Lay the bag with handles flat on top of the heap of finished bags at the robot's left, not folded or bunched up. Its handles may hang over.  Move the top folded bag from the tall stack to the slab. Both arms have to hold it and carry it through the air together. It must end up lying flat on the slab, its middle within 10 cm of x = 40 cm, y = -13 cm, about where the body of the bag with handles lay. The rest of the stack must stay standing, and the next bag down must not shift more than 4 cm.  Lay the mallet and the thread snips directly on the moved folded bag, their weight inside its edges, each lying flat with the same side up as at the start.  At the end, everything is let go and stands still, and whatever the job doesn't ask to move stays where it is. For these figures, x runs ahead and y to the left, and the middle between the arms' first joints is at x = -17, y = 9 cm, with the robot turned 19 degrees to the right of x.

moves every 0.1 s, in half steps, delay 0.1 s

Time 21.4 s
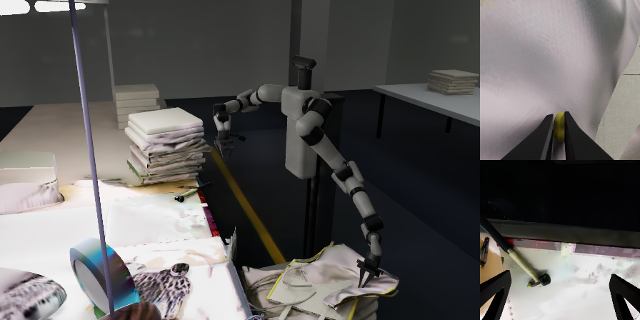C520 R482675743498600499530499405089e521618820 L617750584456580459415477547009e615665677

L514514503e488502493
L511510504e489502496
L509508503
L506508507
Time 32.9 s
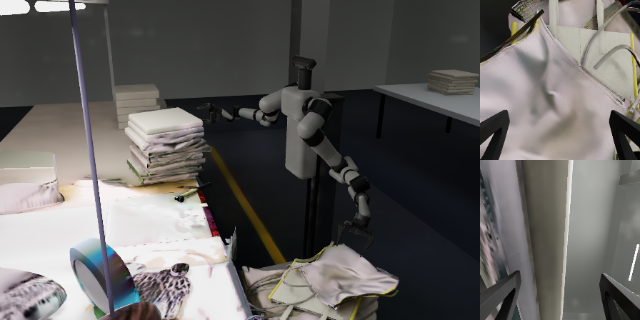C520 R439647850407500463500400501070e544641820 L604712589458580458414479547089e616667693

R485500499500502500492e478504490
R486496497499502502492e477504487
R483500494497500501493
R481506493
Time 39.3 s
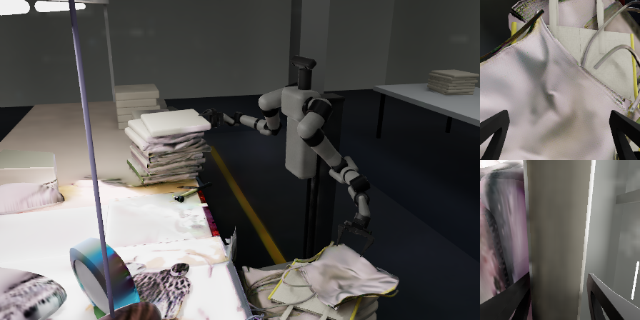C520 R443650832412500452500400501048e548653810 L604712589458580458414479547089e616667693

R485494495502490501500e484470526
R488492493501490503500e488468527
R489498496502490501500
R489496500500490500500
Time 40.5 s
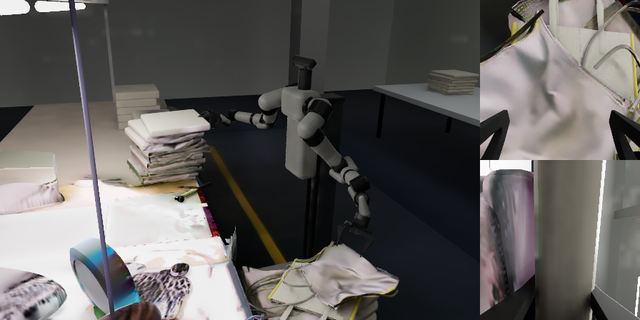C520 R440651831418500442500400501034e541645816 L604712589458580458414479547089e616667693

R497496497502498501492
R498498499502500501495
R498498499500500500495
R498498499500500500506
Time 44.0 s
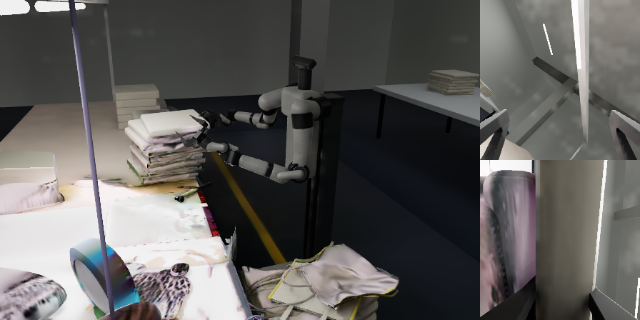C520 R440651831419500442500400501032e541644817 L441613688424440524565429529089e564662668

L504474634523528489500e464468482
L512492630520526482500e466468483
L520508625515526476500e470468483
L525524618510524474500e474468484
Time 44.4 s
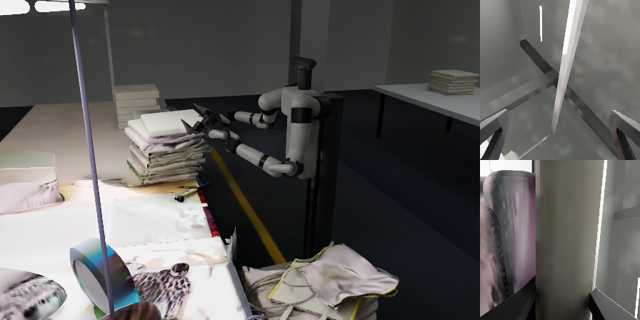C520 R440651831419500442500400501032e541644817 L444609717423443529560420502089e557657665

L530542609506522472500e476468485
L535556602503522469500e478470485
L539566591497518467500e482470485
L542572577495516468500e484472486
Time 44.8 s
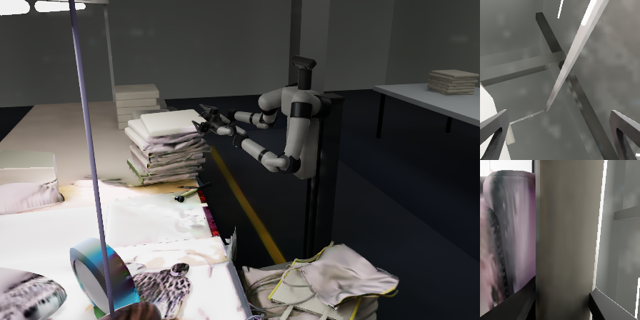C520 R440651831419500442500400501032e541644817 L450617738420455539544411489089e553652663

L545576568492514469500e486472486
L545580553489510471500e488474487
L546576542487510472500e490476488
L543572533488508474500e491478488
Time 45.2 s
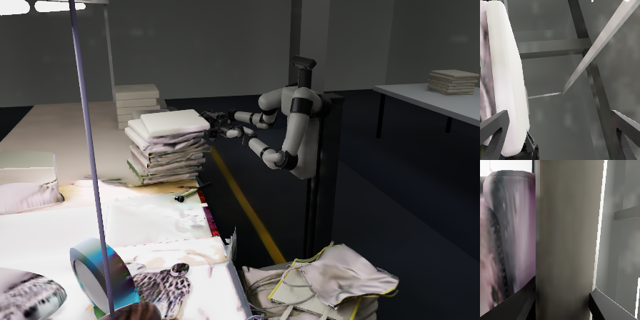C520 R440651831419500442500400501032e541644817 L460631754417476550522403488089e550647661

L537566522489506479500e493482491
L533560514487504483500e495484492
L526548505490502486500e495486492
L518536502493502489500e496488492
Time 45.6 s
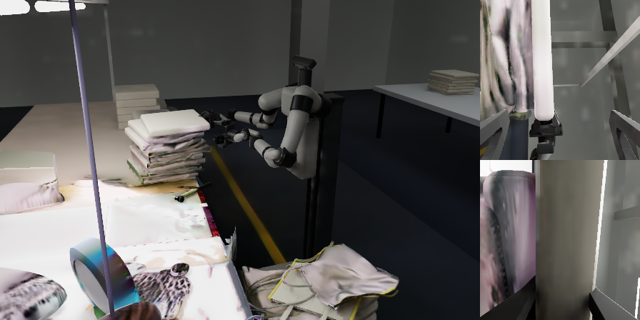C520 R440651831419500442500400501032e541644817 L470646762418494556504400495090e549643660

L508522496494500493500e498492495
L500512494e499496496
L499508496
L498506495
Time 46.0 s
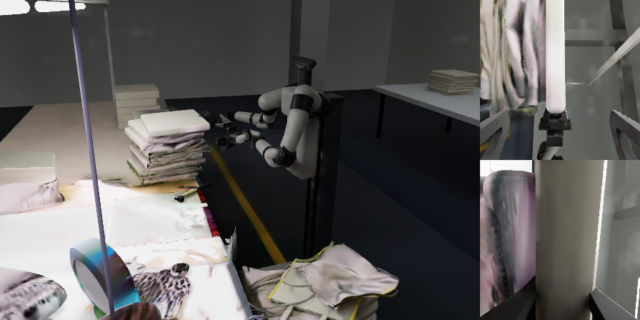C520 R440651831419500442500400501032e541644817 L472649762418498557500400498090e548642659

L498506495
L498506495
L498506495
L499504496
L499504496
hold
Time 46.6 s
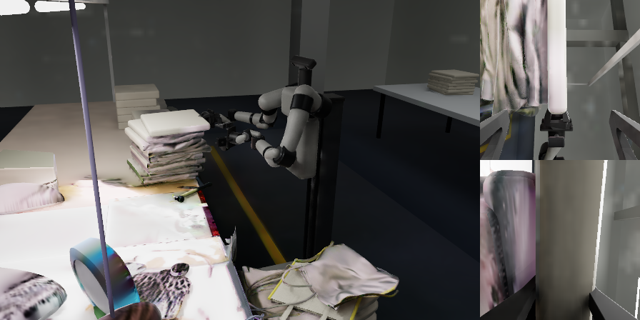C520 R440651831419500442500400501032e541644817 L472649762418499557500400498090e548642659

hold
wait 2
R509500493500500500490
R517500483
R523502479
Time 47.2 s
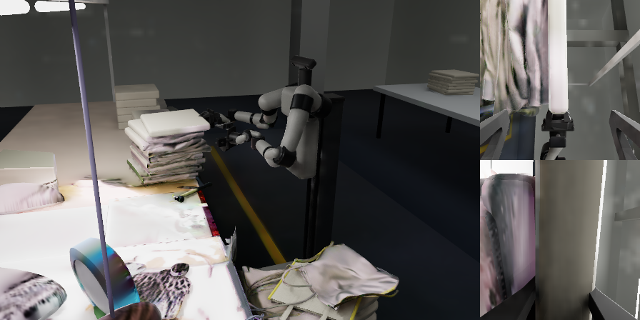C520 R441651829419501441500400499031e543645816 L472650761418499557500400499090e548642659

R523506483
R524504486
R524502481e542512501
R524504481e542510501
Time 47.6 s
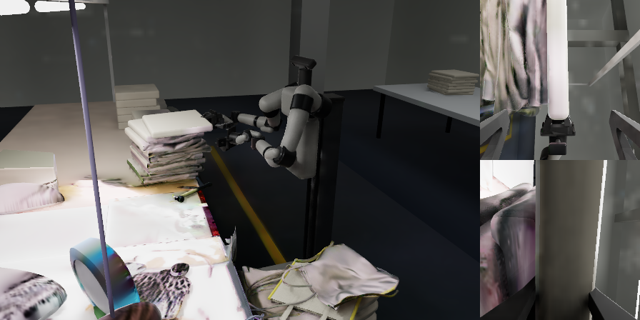C520 R444651824419501441499400500031e549650814 L472650761418499557500400499090e548642659

R526502482
R516502491
R516502491
R520502486
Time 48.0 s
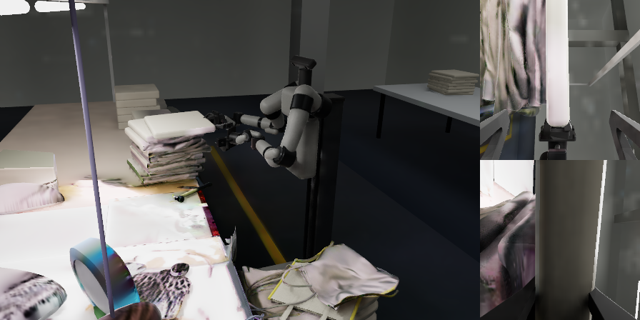C520 R448651821419501441499400500031e556652814 L472650761418499557500400499090e548642659

R524500481
R523502485
R523502483
R524502481
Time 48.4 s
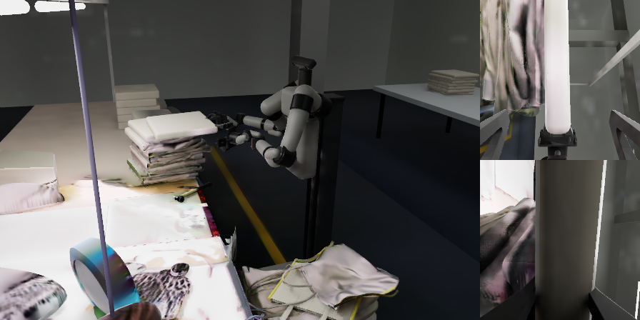C520 R452651816419501441499400500031e561654812 L472650761418499557500400499090e548642659

R523502483
R523502483
R516502491
R503502491 L491500507500500500483
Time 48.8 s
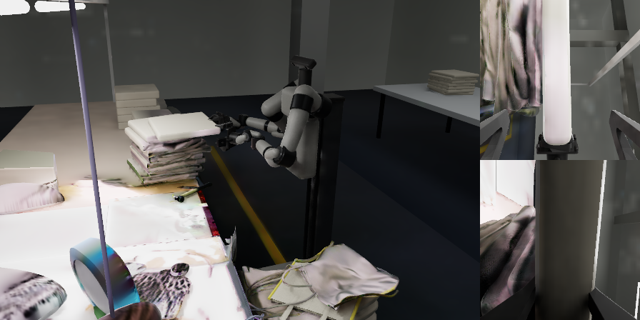C520 R455651812419501441499400500031e566656809 L472650761418499557500400499090e548642659

R494500487 L480500514500502500483
R492502480 L472498518500502500491
R491500478 L470490519
R490500479 L472490519
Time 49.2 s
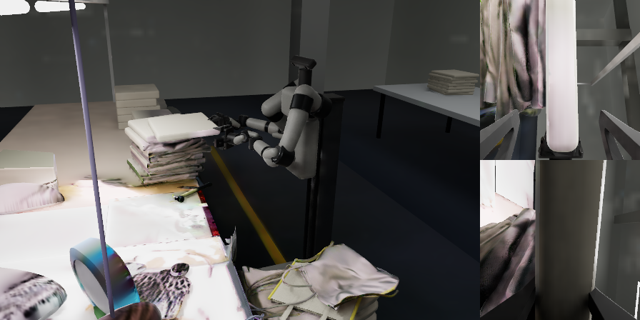C520 R454651809419500442499400500031e567657808 L469651763418500557500400500071e547642661

R490500479 L473494520
R492500482e490512486 L476494519
R494502487e492510486 L483494513
R496502488 L483494511502502501483
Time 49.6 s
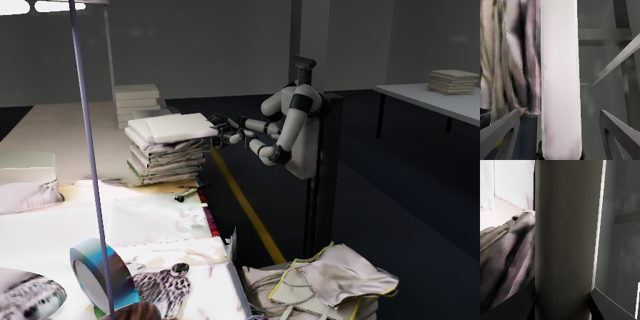C520 R453651806419501442499400500031e566659806 L465651766418500557500400500071e544642665

R496502488 L483496511502502501483
R495500485 L479494510502500501492
R494500487 L483490513
R493500489 L483490511
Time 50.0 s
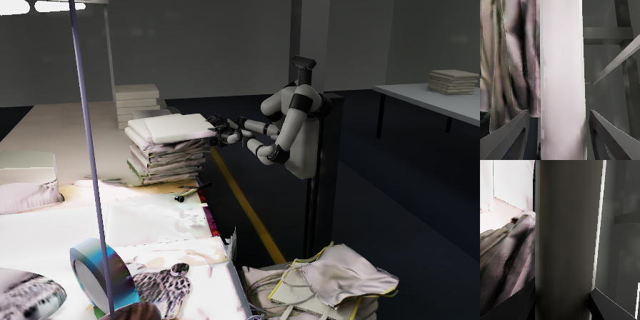C520 R452651803419500442499400500031e566660805 L462651768419500558500400500053e542642667

R495500492500498500490 L486492510
R496502492 L486492510e499510515
R496502492 L486492510e501510515
R497502490 L488496509
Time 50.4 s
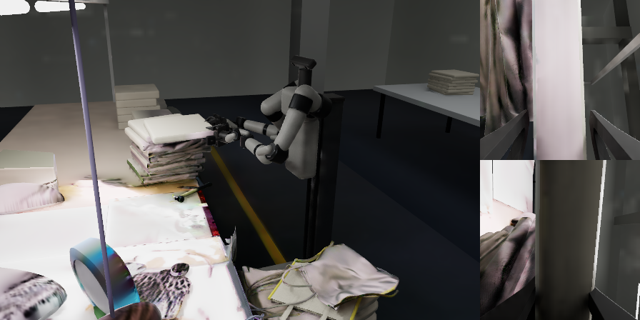C520 R451651801419500441499400500031e565660804 L459650770419499558501400500054e541642669

R495502490 L491500507
R497502490 L489498507
R496502492 L489496507
R496502492 L491498507
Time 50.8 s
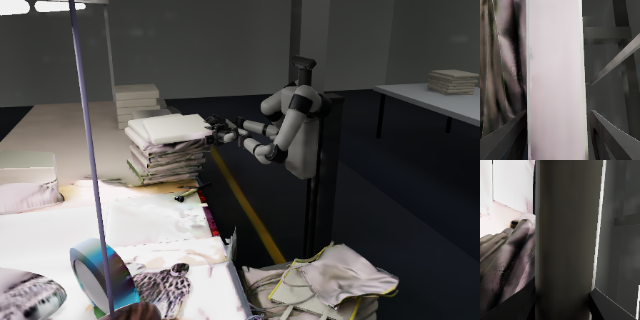C520 R450651799419501441499400500031e565660804 L457650771419499558501400500054e541643671

R496502492 L489498507
R496502492 L488498509
R496502492 L488496509
R496502492 L488496509
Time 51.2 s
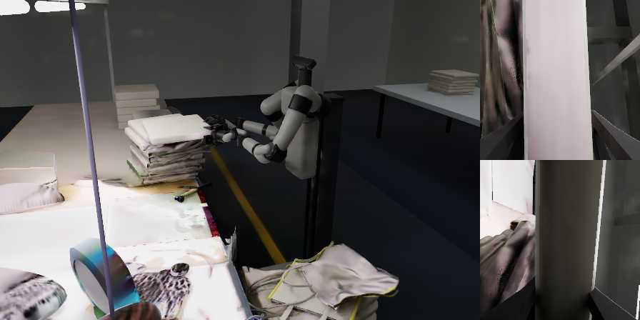C520 R449651798419500441499400500031e565661804 L456650772419499558501400501054e540642672

R498502493 L492496505
R499502496 L495496502503500499460
L497496501503502499460
L497496501503500499461
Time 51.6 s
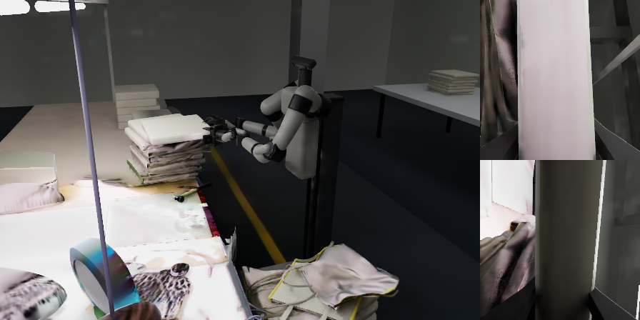C520 R449651797419500441499400500030e565661803 L455651773419500559501400501035e539642673

R500502500500500500472 L497494501502500501472
R500502500500500500472 L497492501502500501472
R500502500500500500472 L497492501503500499472
L497494501
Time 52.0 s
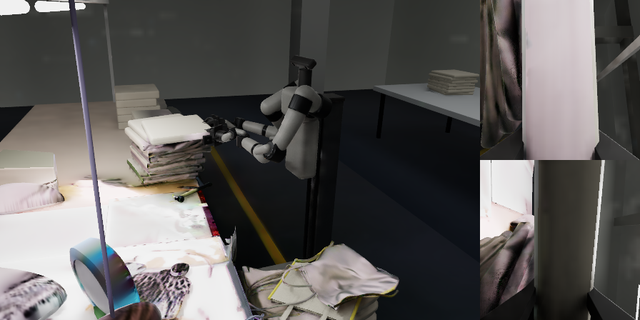C520 R449651797419500441500400500029e565661803 L455651773419500559500400500029e539642673

L497494501
L499494502
L499496502
L500496500
hold
L500496500
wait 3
R501486492 L501484492
R499474485 L501470485
R499458457500496500490 L502456460501496503490
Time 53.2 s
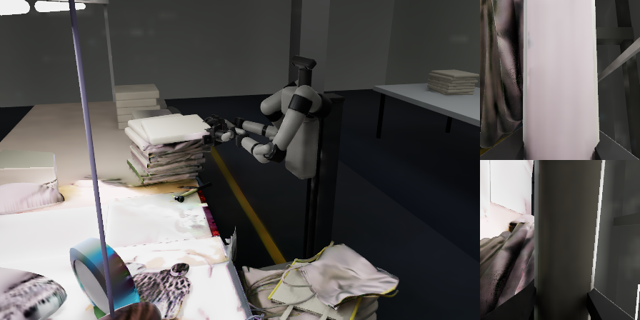C520 R449650796419500441500400500029e565661803 L455649772419501558499400500029e540642672

R498452435500494500490 L505450440501494503490
R497468444500494500490 L505466446
R497490461498494499490 L502488465498496499490
R498498470498494499490 L503500474498496499490
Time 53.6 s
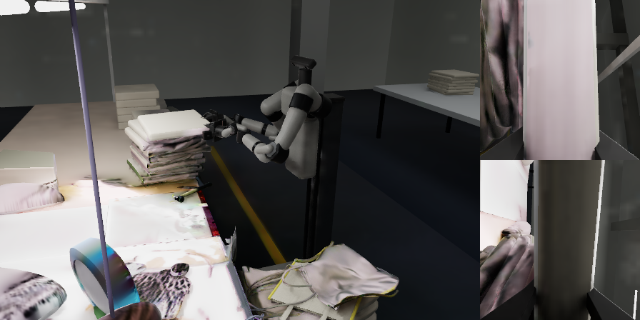C520 R448642786421499438501400500029e565661802 L455642762417500556500400499029e542640665

R498496470501494498490 L504494472499496502490
R497494467 L502490471501496503490
R495494466500494500490 L500492470499494502490
R495496466 L500494470
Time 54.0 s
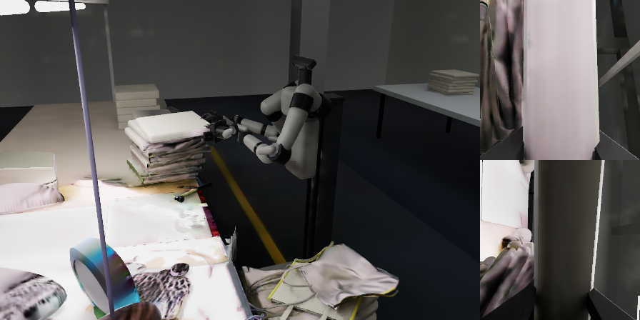C520 R448642780423500436500400500029e565662802 L455642757415500553499400499029e543640661

R497494473500496500490 L500494477499496502490
R497494473500496500490 L502492477499496502490
R496496471500494500490 L501494473499496502490
R495496466500494500490 L500494470499494502490
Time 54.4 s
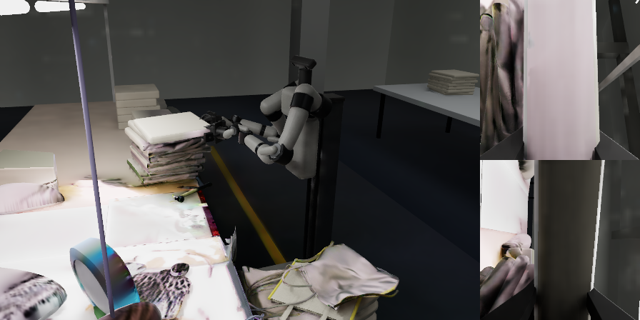C520 R447641776425500434500400501029e564662801 L455641752414501551499400499029e545640659

R496496469500494500490 L502494471
R496494469 L502492471501496503490
R495496466500494500490 L500492470501494503490
R495496468 L501494473
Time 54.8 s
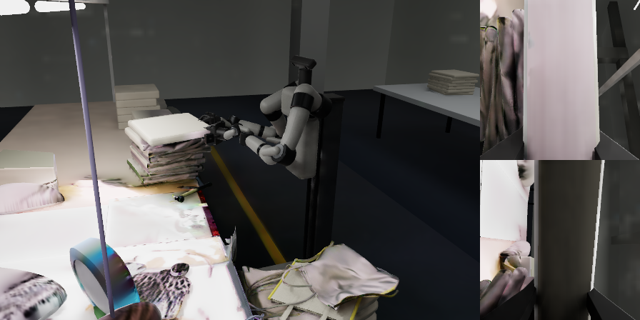C520 R446641769428499431500400501029e562663801 L455641746412501548499400499029e547639655

R496496471501494498490 L501494473499496502490
R496496471503494499490 L503494475502494501490
R496500471503494499490 L503498475502492501490
R495500468501492498490 L502500471502492501490
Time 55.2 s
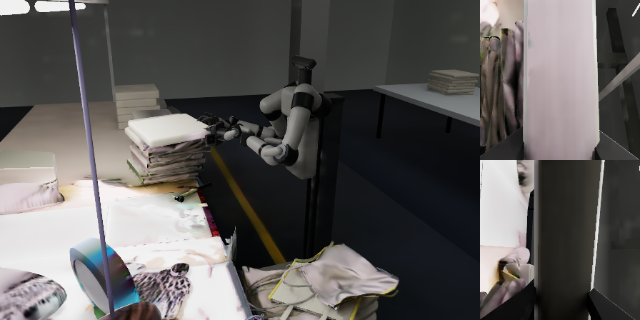C520 R446641764430499429500400501029e560663801 L455640741411501545499400499029e549638653

R495502468501492498490 L502498471502492501490e510492484
R495500468503492499490 L502496471502492501490e507492486
R495500468503492499490 L503498474502494501490
R496500471501494498490 L503498475502494501490
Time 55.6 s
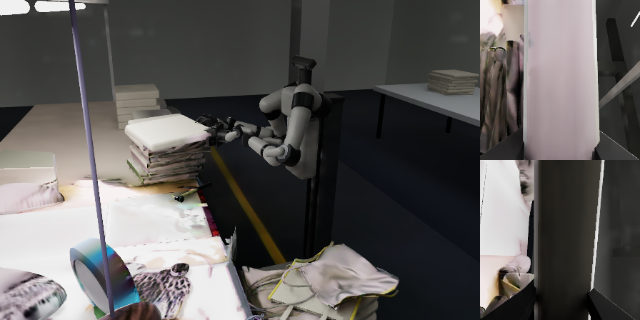C520 R445641757434501425499400500029e557663801 L455641735408501539498400498029e551638650

R496504471503492497490 L504502478503492499490
R493508472504490495490 L504506478503490499490
R494510470504486495490 L504508478505488498490
R494512470505486493490 L506512479503488497490
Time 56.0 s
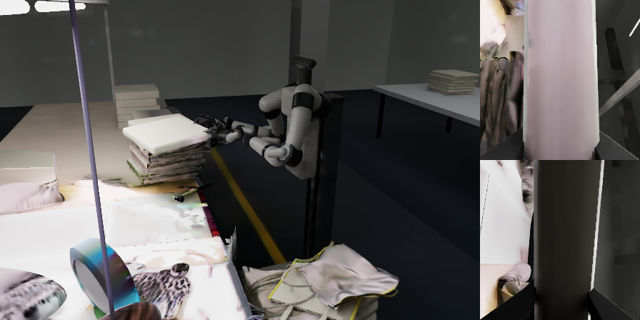C520 R443641752438503422498400498029e553662802 L455642730406502534497400497029e553638649

R496510471505486493490 L505510481503490497490
R496506477503490497490 L505506485503492497490
R497508478503490497490 L505510485503492499490
R499514474504490495490 L506514483503492497490
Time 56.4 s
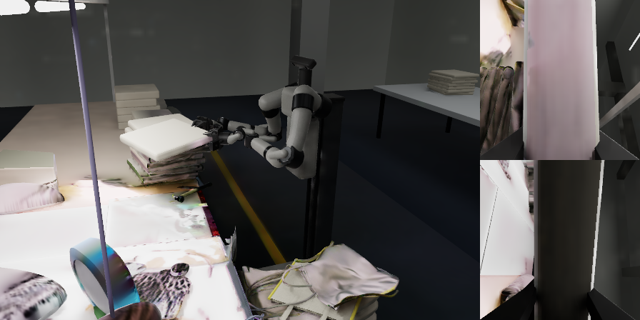C520 R442643747444507417495400496029e549660803 L456644726404504527494400494029e554640649

R498518471504490495490 L505516481503492497490
R498516471503490497490 L505514481503492499490
R497514473503488497490 L505514481504492499490
R499514474505490498490 L506512483504492499490
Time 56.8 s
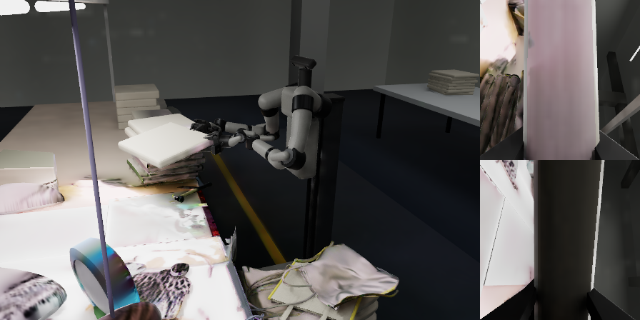C520 R441647742450510414492401493029e545659803 L456647722402507521491401491029e556641649

R500516477505492498490 L506514483503494499490
R504518478503496497490 L506518483
R504522478 L506522483502498501490
R503524480503496499490 L507522481
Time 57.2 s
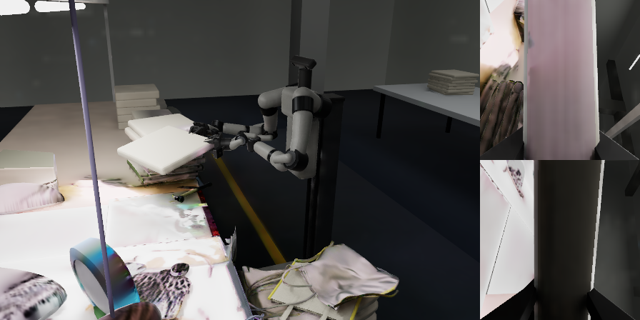C520 R441650737453513413491401490029e542658803 L457651718402508517490401489029e559643649

R503524480 L507522481500498500490
R504522478501496498490 L506520483
R503522480 L506520483502498501490
R504516484 L506514489e521514501
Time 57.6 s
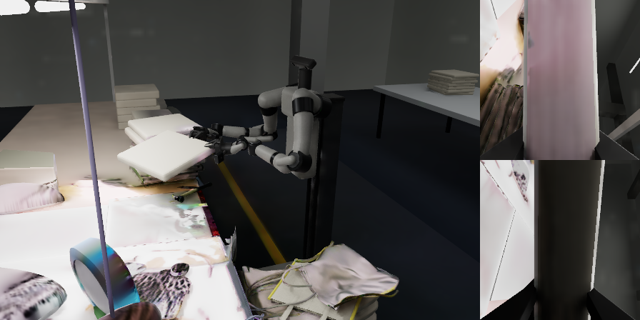C520 R442655733455514412490401489029e542659801 L458655714402509515489401488029e563644648

R503516486501498498490 L506514489e523516502
R504518482 L505516485
R505522481 L506522483
R505522481501498498490 L508522484500500500490
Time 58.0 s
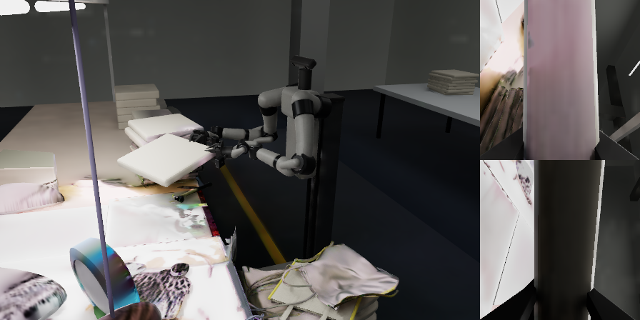C520 R442658730456515412490401488029e542660800 L458659711401509515489401487029e566647647

R505524481 L508522484
R505524481 L506522483e527514501
R505524481 L506522483e528518504
R507524481 L507522486502500501490
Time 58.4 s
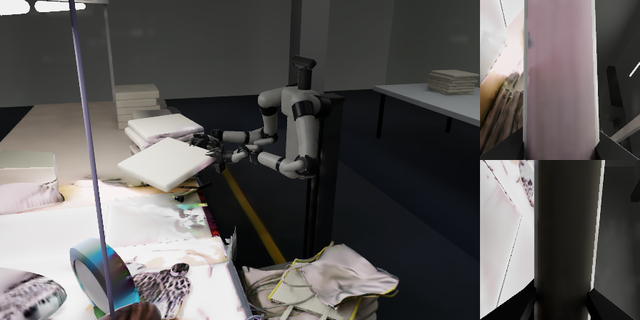C520 R443662726456516411490401488029e542661797 L459663707401509514489402486029e570648647

R506524483501498498490 L509524486
R504524482 L507522486
R505526481 L508524484
R504526482501498498490 L505524485500500500490e524514504
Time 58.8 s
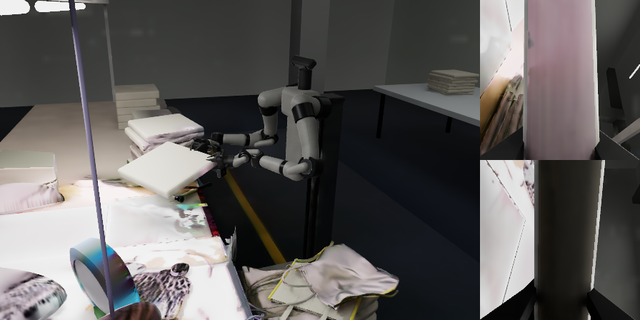C520 R444666723457516411489401487029e542663795 L460667704401509514489402486029e574650646

R504526482 L505524485e524518509
R504526482 L507524486
R504524482501498498490 L507526486500500500490
R504524482 L507524486
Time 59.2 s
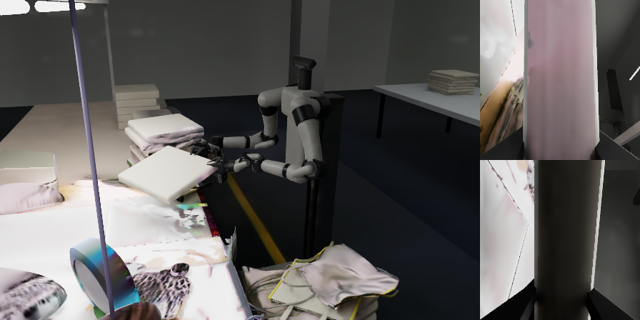C520 R445671719458517411489402486029e542664793 L461672700401510513488402485029e578652647

R506526483 L507522486
R504526482501500498490 L506522483500500500490e521512506
R504528482 L506526483e524516511
R504528482501498496490 L507526486
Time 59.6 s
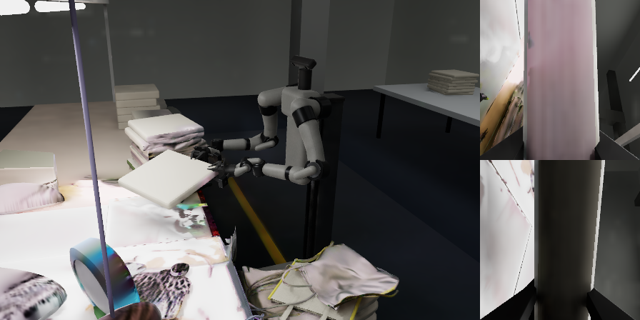C520 R445676715458518411489402486029e542665790 L462677696401510513488402484029e581653647

R504526482 L507526486501500498490
R505526481 L506524483
R505526481503500499490 L506524483
R504526482 L505524485502500501490e518512509
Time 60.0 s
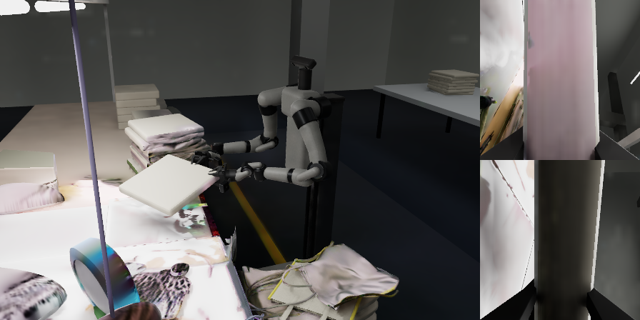C520 R446680712459519411488402485029e542665788 L463681693401511512487402484029e584654648

R506526483 L507526486e520514514
R506528483501498496490 L507526486
R504528482 L507526486
R505528481 L506524483500500500490
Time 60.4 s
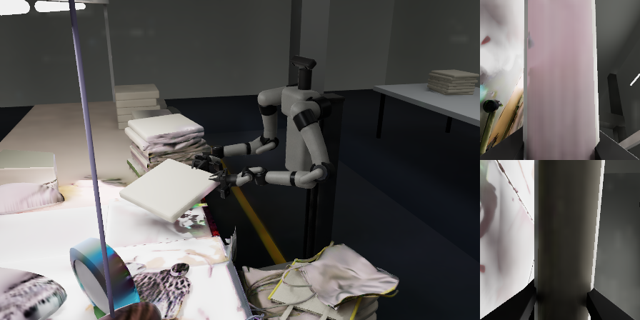C520 R447684708460520411487402484029e541666786 L464685690401511512487402483029e587656649

R505526481 L506522483e514510509
R505526481503498499490 L506524483e515512512
R504528482 L505526485502498501490
R503526486 L504526489
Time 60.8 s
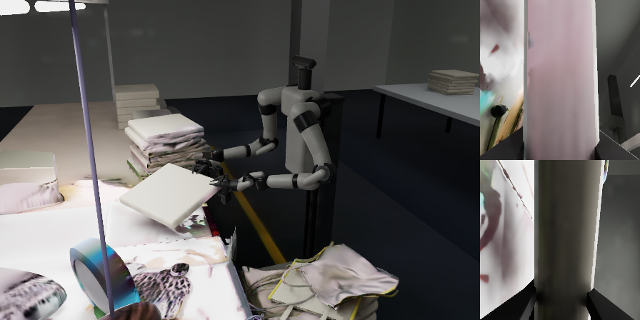C520 R448689704461520410487402484029e540667783 L465690685401512511486403482029e589657650

R504526484 L505522487
R505526481501498496490 L504522482
R506526479 L505524481501500498490e511510510
R505526481 L506524483e513512516
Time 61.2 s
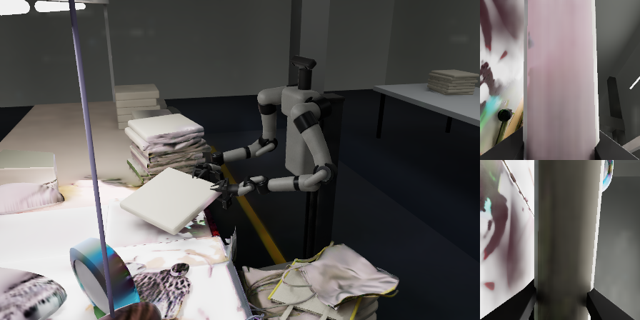C520 R449694700461521410487402482029e539667781 L466695682401512511486403481029e590657651

R504528482 L507526486
R504528484503500499490 L507528486
R505526481 L505526485502500501490
R505524481 L504522484e507510511
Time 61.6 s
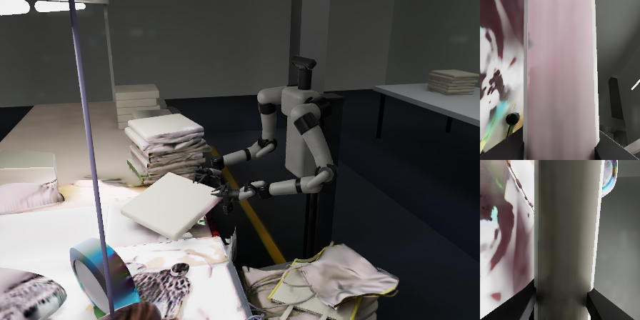C520 R450698697462522410486403483029e539667778 L467699679401513511485403481029e592659652

R507526481503498497490 L505524485e507512515
R506526483 L505526487501498498490
R504528482 L505526485
R505526481 L506526483
